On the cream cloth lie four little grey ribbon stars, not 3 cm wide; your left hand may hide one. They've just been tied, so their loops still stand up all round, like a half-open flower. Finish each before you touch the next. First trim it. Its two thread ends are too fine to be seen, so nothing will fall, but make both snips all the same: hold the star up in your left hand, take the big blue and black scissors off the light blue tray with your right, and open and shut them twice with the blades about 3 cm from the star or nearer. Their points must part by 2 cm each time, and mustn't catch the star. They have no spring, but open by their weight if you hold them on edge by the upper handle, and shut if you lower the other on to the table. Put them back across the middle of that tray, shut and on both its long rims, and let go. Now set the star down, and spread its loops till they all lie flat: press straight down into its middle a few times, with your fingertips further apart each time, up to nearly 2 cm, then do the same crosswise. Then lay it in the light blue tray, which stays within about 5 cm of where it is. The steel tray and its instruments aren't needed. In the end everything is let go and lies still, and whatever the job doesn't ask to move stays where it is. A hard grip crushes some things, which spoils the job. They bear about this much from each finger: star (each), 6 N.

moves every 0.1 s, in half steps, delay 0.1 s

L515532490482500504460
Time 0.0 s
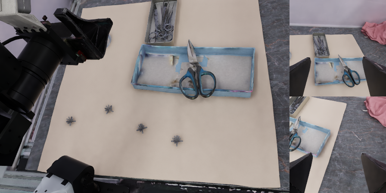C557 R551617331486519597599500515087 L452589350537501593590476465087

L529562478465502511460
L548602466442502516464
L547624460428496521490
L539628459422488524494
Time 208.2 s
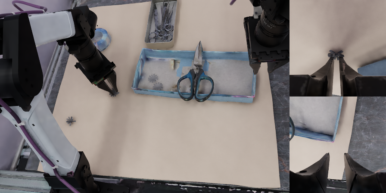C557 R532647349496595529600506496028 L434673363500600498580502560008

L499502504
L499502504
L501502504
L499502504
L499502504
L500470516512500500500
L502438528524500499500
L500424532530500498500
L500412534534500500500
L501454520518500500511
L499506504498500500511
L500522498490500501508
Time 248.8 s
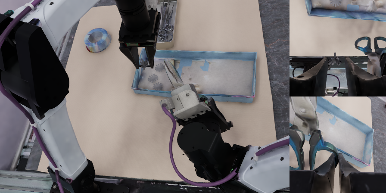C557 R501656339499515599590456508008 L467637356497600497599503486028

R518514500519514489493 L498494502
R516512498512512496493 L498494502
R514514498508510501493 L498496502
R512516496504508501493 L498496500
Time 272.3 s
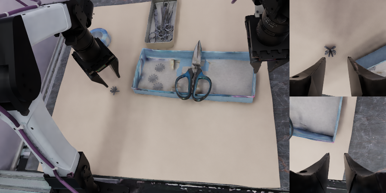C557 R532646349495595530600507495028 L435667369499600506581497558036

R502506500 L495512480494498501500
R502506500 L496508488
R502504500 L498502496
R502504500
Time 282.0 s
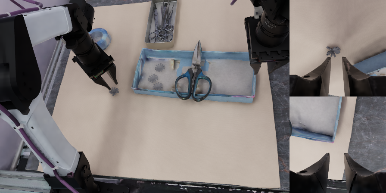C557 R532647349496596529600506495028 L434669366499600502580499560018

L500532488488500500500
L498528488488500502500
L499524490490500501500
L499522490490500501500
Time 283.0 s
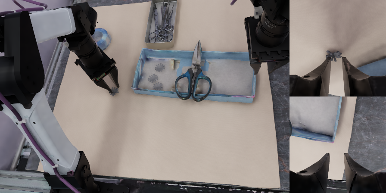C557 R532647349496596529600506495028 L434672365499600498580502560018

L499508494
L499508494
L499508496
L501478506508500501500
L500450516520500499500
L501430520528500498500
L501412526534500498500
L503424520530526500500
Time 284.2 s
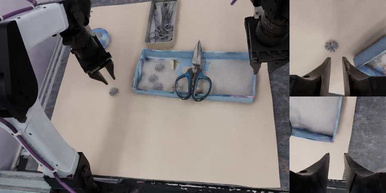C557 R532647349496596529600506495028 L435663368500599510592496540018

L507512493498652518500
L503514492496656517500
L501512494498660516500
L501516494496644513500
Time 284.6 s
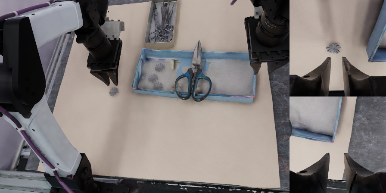C557 R532647349496596529600506495028 L438666367501600508596502472018

L499520490493626511500
L494518489493586509500
L493514489495552507500
L495506493499528504500
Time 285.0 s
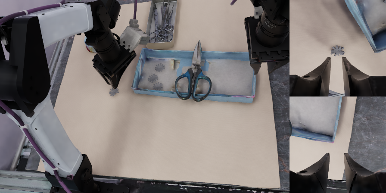C557 R532647349496596529600506495028 L438668367501600505567504426018

L495504491498516502500
L497504490498510502500
L497504490498508502500
L499502492
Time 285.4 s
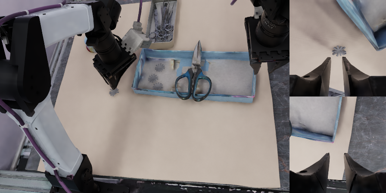C557 R532647349496596529600506495028 L438669367500600504561503421018

L499498496
hold
L500496500
L500496500
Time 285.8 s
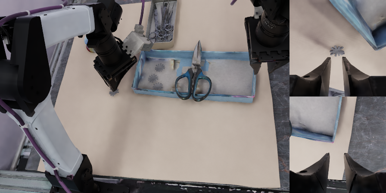C557 R532647349496596529600506495028 L438669366500600503559502419018

L500496500
L500494502
L501494504
L501494504
L501494504
L501494504
L502496504
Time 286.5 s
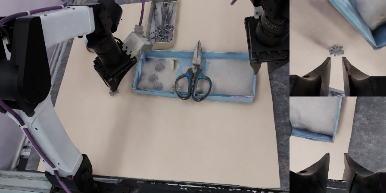C557 R532647349496596529600506495028 L438669365500600503559502419018

L500496502
hold
hold
hold
L500508500498498500487
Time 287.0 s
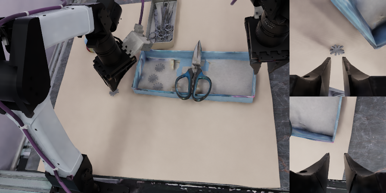C557 R532647349496596529600506495028 L438669365500600504559503419018

L500514498496500501487
L499520494494500503492
L499526492490500503500
L499530490490500503500
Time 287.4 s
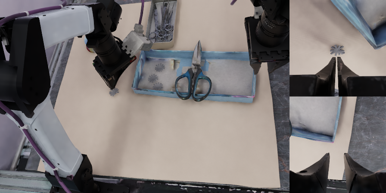C557 R532647349496596529600506495028 L438669366500600504559503419001

L498532488488500504500
L498534488488500504500
L498532486486498504500
L498530488488498502500
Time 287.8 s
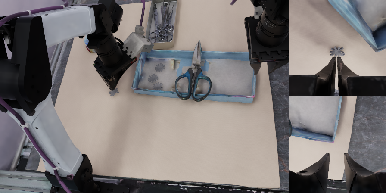C557 R532647349496596529600506495028 L438670365499600503559502419001

L498526488490498501500
L499522490492500501500
L499520492492500501500
L497520490492500501500
L497520490492500501500
L497518490492500503500
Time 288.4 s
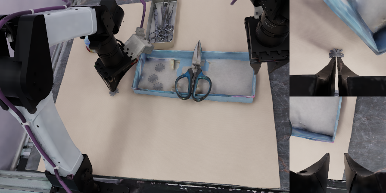C557 R532647349496596529600506495028 L438672365499600501559501419001

L497514492494500503500
L498506496
L499506496
L503476506508500497500
L504448516519500493500
L505428522527500492500
L505410526533500492500
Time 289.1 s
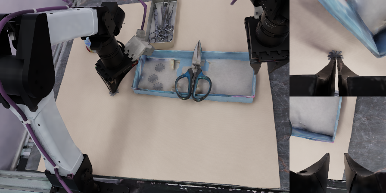C557 R532647349496596529600506495028 L437672365499600501559501419001

L505426524528500494500
L504454514516500496500
L500502500498500500507
L497530492488500504507
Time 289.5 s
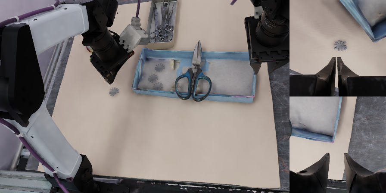C557 R532647349496596529600506495028 L438664367502599511559508420002

L496544488482500504506
L496548484480500505500
L497534490486500504500
L497520494492500503500
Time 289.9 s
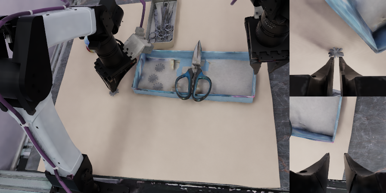C557 R532647349496596529600506495028 L437672364499600501559501419007

L500506500
L500504500
L500504500
L500504500
L500504500
L500504500
L500504500
L500504500
L504472512510500497500
L507438521523500493500
L507426525527498492500
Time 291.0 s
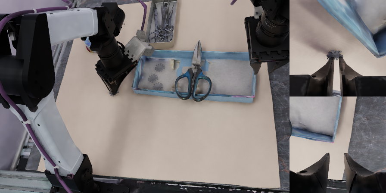C557 R532647349496596529600506495028 L437673364499600499559500419007

L508414527531500492500
L502460512516500496511
L498512496494500501511
L497528490488500504508
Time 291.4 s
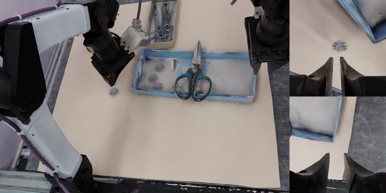C557 R532647349496596529600506495028 L438665367501600509559507420014

L499524492490500503500
hold
L501488504
L501488504
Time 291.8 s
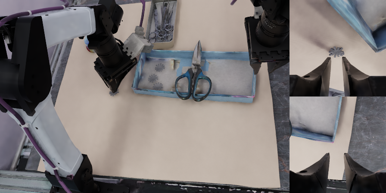C557 R532647349496596529600506495028 L438670365499600503559503420018

L501488504
L501488504
L501488504
L501488504
L501488504
L501490504
L500494502
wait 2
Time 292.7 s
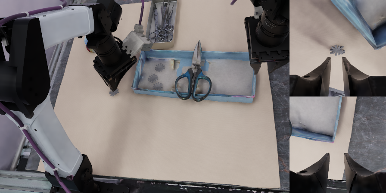C557 R532647349496596529600506495028 L438669366500600505559504420018

hold
L500506498498500500500
L499514496494500501500
L499520494492500501500
L499524492490500501500
L499528490488500504500
L496532488488500504500
L497532490488500504500
L497530490490500503500
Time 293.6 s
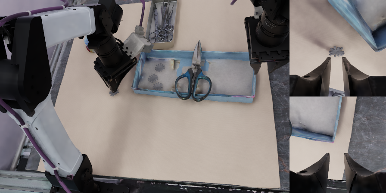C557 R532647349496596529600506495028 L438670365499600503559503420018

L497526492490500501500
L499524492492500501500
L499522492492500501500
L499520492492500503500
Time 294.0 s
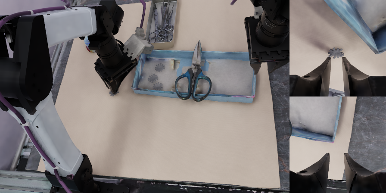C557 R532647349496596529600506495028 L437671365499600501559502420018

L499520492492500503500
L497520492492500503500
L499518494494500501500
L500510498
L500506498
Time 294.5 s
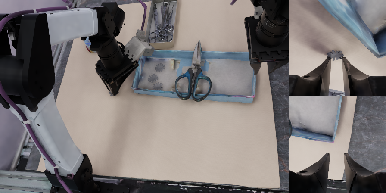C557 R532647349496596529600506495028 L437673364498600499559500419018

L500506498
L500506498
L500506498
L503478508508500497500
L506448517520500495500
L507430523527500492500
L508410529535500491500
L503422526529474490522
L498446516519450489522
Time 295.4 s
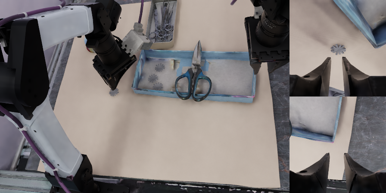C557 R532647349496596529600506495028 L438666366501600508560506420021

L493484507505414489515
L489504507496384486500
L489516507493382489500
L493524507491388491500
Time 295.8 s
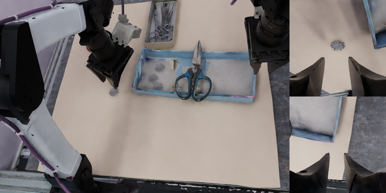C557 R532647349496596529600506495028 L437665366500600509585505447039

L501510506495424495500
L506494511503454496500
L504482516508476497500
L502480518510486497500
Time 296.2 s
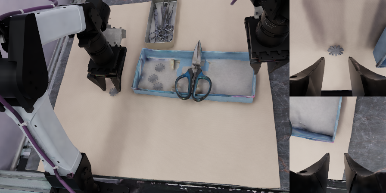C557 R532647349496596529600506495028 L436670365499600503598502480039

L500480518510492497500
L500480518510494499500
L500480518510496499500
L500482516508498499500
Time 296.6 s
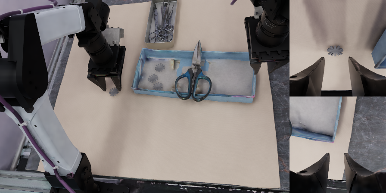C557 R532647349496596529600506495028 L436670365499600503599502485039

L500484512508500499500
L499486508
L501492504
hold
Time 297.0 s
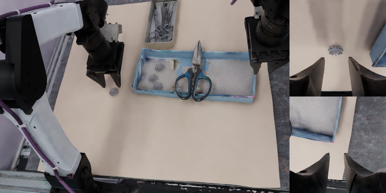C557 R532647349496596529600506495028 L436668367499600506599502486039

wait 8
L500504498
hold
hold
hold
hold
L499512496494502501500
L501520494490504501500
L501530490486502502500
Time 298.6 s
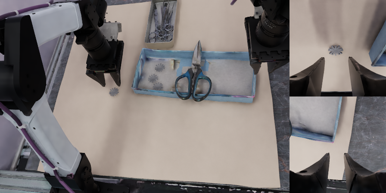C557 R532647349496596529600506495028 L436667367499600507599502486039

L498534488486502502500
L498528488488502502500
L499522490490502501500
L499516492492502501500
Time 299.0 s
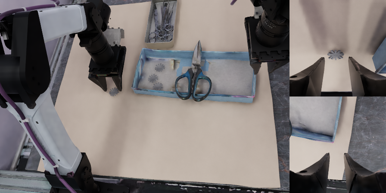C557 R532647349496596529600506495028 L436672366498600501599502485039

L499516492492502501500
L499510494494502501500
L499508496
L500504498
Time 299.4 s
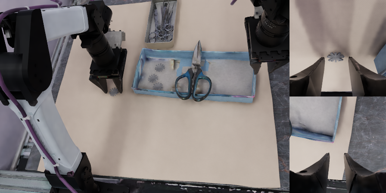C557 R532647349496596529600506495028 L436673365498600499599502485039

L500504498
L500504498
L500504498
L500504498
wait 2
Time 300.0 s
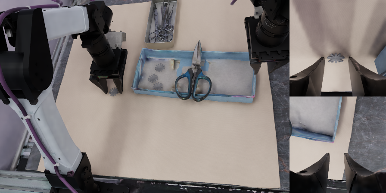C557 R532647349496596529600506495028 L436674365498600498599502484039

hold
L500500498498500500487
L500500498500500500487
L500500498500498500490
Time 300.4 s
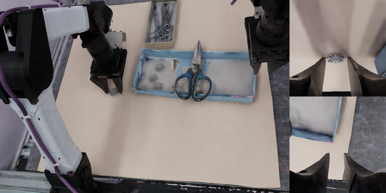C557 R532647349496596529600506495028 L436674365499600498599501484032

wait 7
L502464498
L506426497
L539390507500502500500
L573362519
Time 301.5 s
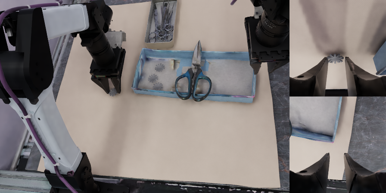C557 R532647349496596529600506495028 L436671365499600496599501485028

L620376523504506499500
L643408514500506500500
L652456502492504501500
L650496503486500504500
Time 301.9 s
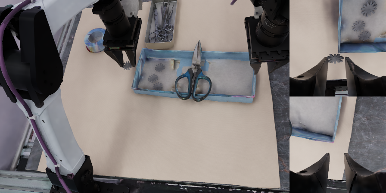C557 R532647349496596529600506495028 L452654372500600504598500479028

L628530504485496506500
L607542504489496506500
L565544502494494503500
L532542500496494502500
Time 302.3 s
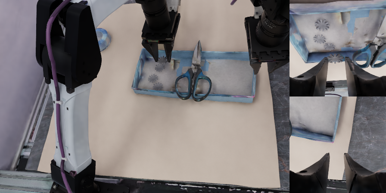C557 R532647349496596529600506495028 L476657374499600500597501475028

L510524503500494500500
L502514504
L502512502
L500512500
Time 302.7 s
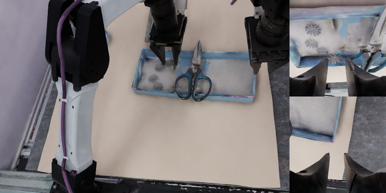C557 R532647349496596529600506495028 L480661374498600498597501476028

L500510500
L500510500
L498510500
L498508500
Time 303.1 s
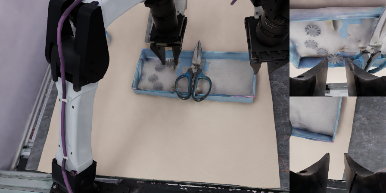C557 R532647349496596529600506495028 L480661374498600499597501477028

L498506500
L498504500
hold
hold
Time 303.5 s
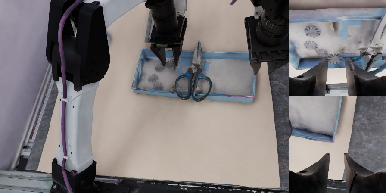C557 R532647349496596529600506495028 L480662374498600498597502477028

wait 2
L498512500
L498526502
L498542502
L499550504
L501548506
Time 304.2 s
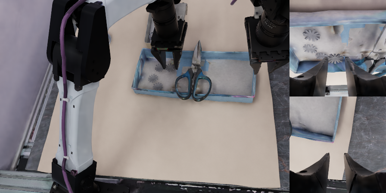C557 R532647349496596529600506495028 L479666373497600497597502477028

L503542508
L505528509
L505518509
L503510508
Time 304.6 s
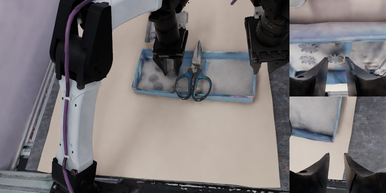C557 R532647349496596529600506495028 L479673373497600497597502477028

L503504506
L501502504
hold
hold
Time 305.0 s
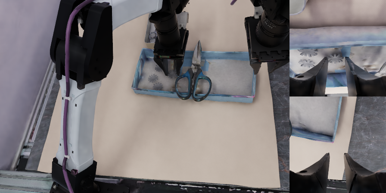C557 R532647349496596529600506495028 L479673373498600498597502477028

hold
L498500502500500500506
L498500500500500500506
L500500500500500500505
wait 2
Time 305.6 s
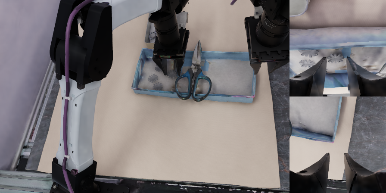C557 R532647349496596529600506495028 L479673374498600498597502477033

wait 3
L500464500
L500430500
L491382509
L482342520
L459344529
L433366529
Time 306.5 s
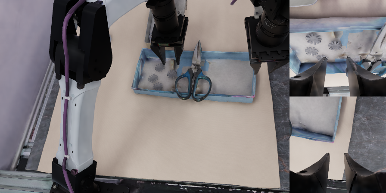C557 R532647349496596529600506495028 L480661378499600500598501478033

L425412516493502505500
L432448507489504506500
L459476495489508506500
L480490488491508505500
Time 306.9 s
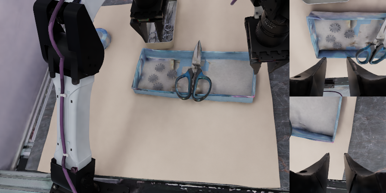C557 R532647349496596529600506495028 L470647384500600502598501481033

L494490487494508503500
L499484492498506500500
L499482494500506500500
L499482496
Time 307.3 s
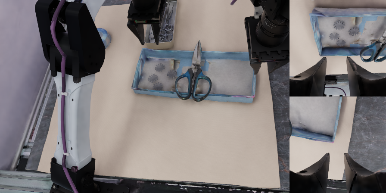C557 R532647349496596529600506495028 L469648383498600498598502480033

L502484498
L500488498
L500494498
hold
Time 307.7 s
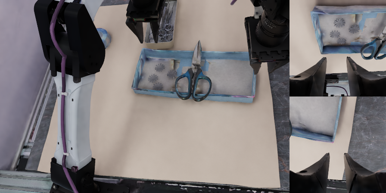C557 R532647349496596529600506495028 L468646383498600498598502478033

hold
hold
hold
hold
